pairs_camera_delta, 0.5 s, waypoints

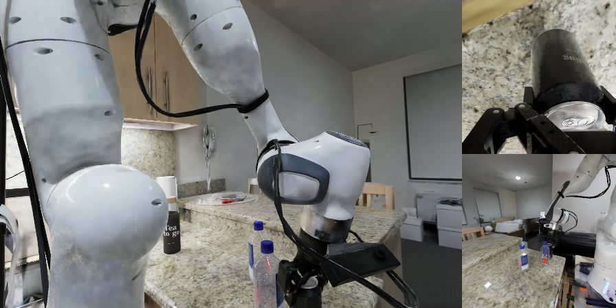R 152 299 471, -10 95 30, -93 2 -37, 67. Camera 384, -4 -100 2

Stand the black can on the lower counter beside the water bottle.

position x=+7 y=+3 z=+0 rotation rx=-0.2 ry=+1.4 rz=-0.9 grip=-40
